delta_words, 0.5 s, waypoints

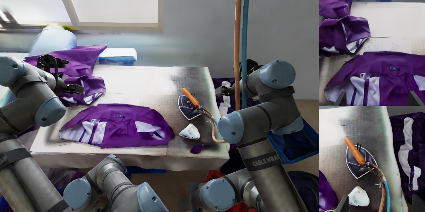R 319 580 454, 1 89 46, 100 3 -7, 87. L -368 568 451, 1 88 48, 100 0 -2, 87. Camera 992, 2 83 56, 100 -2 0

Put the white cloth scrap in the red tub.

R left 53 down 148 away 2 tipnear 10 cw 34 tipleft 8
